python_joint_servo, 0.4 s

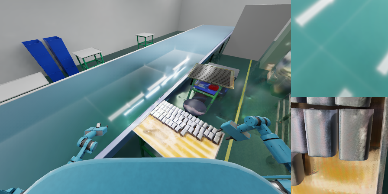R joints 116 -62 80 73 39 -84 -135, 441 -608 109, 22 17 -96, -67 -69 -27, 72. L joints -80 -90 105 -101 18 46 -22, 534 417 96, 74 1 -68, 1 -100 0, 72. Torso joints 432. Base. Camera 58 0 905, 73 2 -68, 0 -100 -3
right.servo_j([2.031, -1.082, 1.403, 1.280, 0.686, -1.473, -2.355])
right.gripper.move(0.072)
left.servo_j([-1.404, -1.562, 1.831, -1.756, 0.312, 0.800, -0.383])
left.gripper.move(0.072)
torso.move(0.432)
base.move(0.000, 0.000, 0.000)

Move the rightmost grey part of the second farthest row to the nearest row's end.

right.servo_j([2.048, -1.088, 1.399, 1.200, 0.711, -1.450, -2.390])
